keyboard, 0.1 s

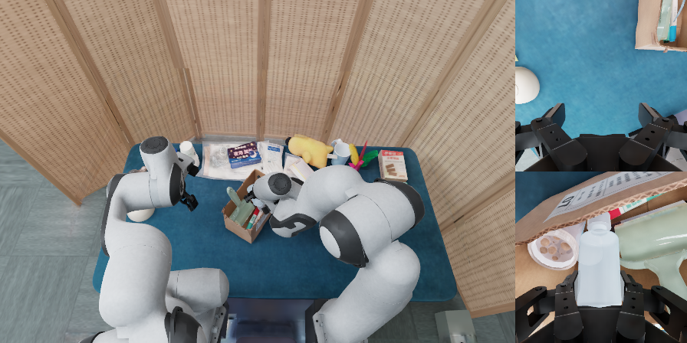R -4 1093 576, -23 89 39, -81 4 -58, 43. L -257 950 461, 0 100 -1, 86 0 -50, 85. Camera 1226, 0 85 53, 100 -1 0

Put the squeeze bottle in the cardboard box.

R> x39
